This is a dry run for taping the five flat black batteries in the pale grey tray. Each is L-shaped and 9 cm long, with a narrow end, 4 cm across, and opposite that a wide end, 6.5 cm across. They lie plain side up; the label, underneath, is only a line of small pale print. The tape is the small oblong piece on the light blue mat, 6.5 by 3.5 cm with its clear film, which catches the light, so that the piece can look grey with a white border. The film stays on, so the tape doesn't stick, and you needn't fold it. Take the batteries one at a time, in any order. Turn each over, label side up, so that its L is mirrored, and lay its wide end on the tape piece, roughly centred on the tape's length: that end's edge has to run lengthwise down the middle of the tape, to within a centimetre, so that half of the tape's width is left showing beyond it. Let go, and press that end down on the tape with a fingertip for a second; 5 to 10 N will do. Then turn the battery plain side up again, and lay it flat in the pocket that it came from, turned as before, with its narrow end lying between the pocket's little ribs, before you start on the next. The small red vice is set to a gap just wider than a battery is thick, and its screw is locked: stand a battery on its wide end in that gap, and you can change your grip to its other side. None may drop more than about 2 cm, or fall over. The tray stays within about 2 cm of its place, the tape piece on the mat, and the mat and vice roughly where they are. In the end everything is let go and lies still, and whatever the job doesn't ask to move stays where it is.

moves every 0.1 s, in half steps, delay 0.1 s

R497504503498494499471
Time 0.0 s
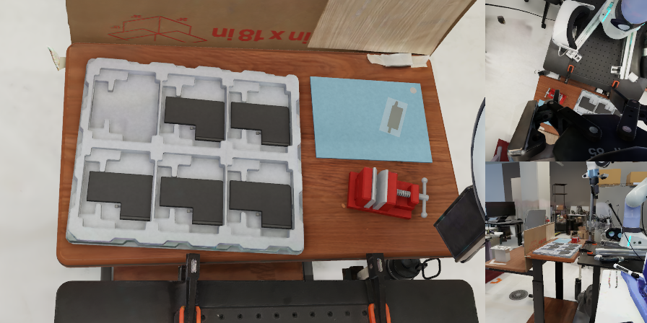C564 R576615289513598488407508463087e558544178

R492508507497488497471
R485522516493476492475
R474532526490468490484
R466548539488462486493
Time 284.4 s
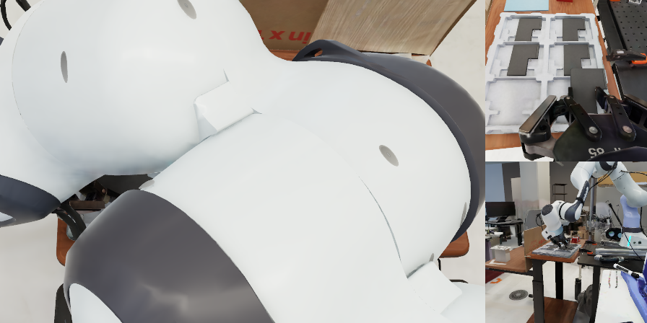C564 R494698328566575497499498400044e519565274

R494530521
R496530517
R495530516
R494528513
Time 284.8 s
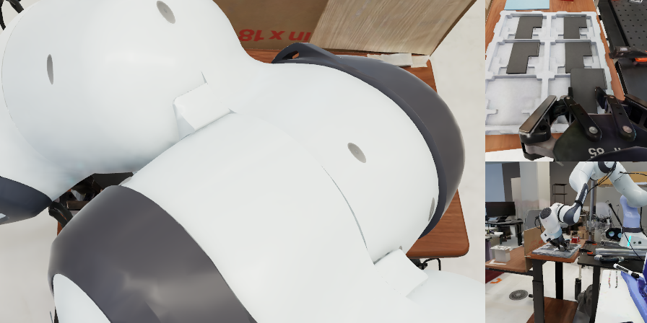C564 R494700329567574497498498400044e517569275

R492528514
R492526514
R492524514
R493520515
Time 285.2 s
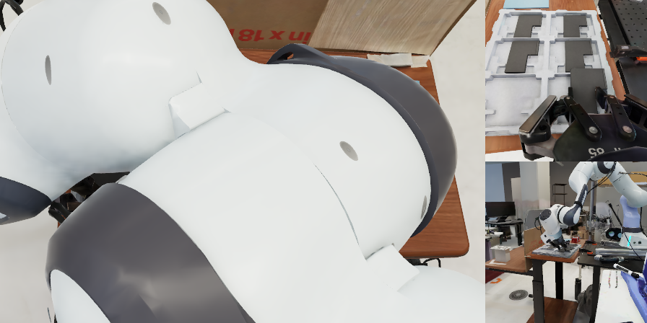C564 R494702329567574497498498400044e517570276

R494520513
R494518513
R494518511
R495514506
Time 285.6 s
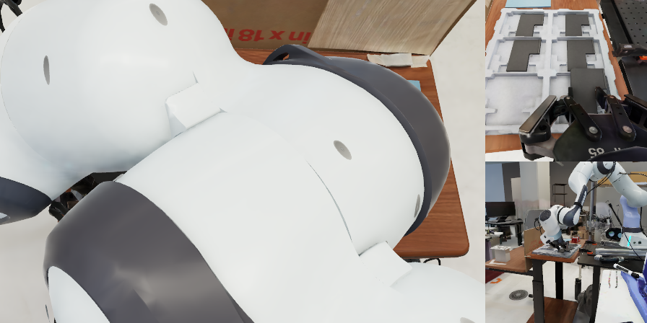C564 R493703330568573498499499400044e516571276

R495508503
hold
R498496499
R500494497
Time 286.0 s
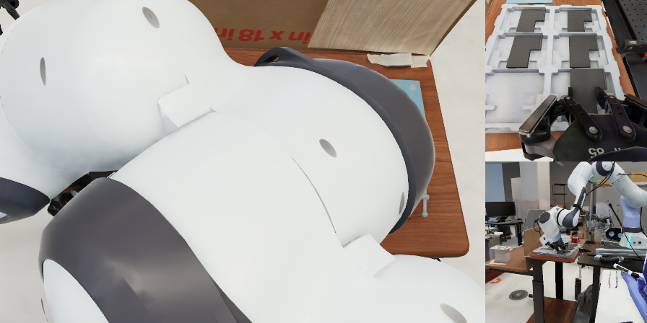C564 R493705331568573499499499400044e515573277

R503494497
R503494497
R501494496
R501494496
R501496496
R501496498
R501496498
R503496500
R501496498
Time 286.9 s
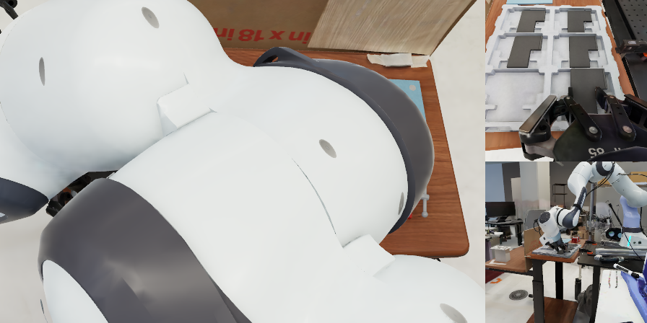C564 R492705331568573499500499400044e515573277

R503498497
R503500497
R503500497
R504502495
R503502497
R500504500
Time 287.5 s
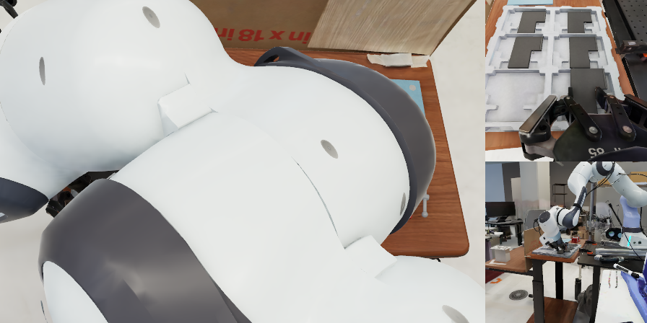C564 R493704331568573499500499400044e515573277

R499506502
R497510503
R497514503
R497518503
R499520502
R499520502
R497520503
R498520506
